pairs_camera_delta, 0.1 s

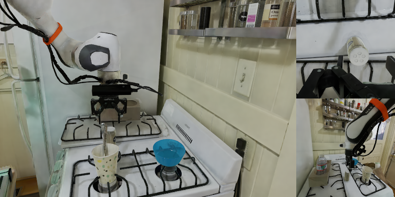R -159 97 804, -5 95 30, -98 2 -22, 72. Camera 511, 4 -94 -32

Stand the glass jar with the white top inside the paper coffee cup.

position x=+1 y=-4 z=+5 rotation rx=+1.1 ry=-0.5 rz=-0.2 grip=+1
